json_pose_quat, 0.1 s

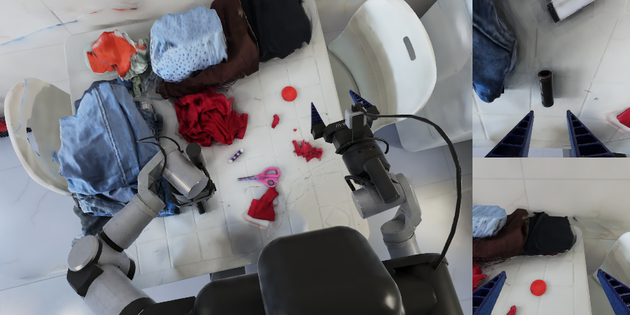R 434 -233 252, 94 12 -31, 13 -99 -1, 103. L 256 164 66, -17 -2 -99, 15 -99 0, 40. Camera 186 63 1248, 15 -3 -99, -19 -98 0
{"right": {"position": [0.434, -0.233, 0.252], "rotation": [0.040, -0.807, -0.049, -0.587], "gripper": 0.103}, "left": {"position": [0.256, 0.164, 0.066], "rotation": [0.006, 0.994, 0.074, -0.085], "gripper": 0.040}}

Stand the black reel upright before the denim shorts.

{"left": {"position": [0.253, 0.167, 0.044], "rotation": [0.007, 0.993, 0.085, -0.087], "gripper": 0.039}}
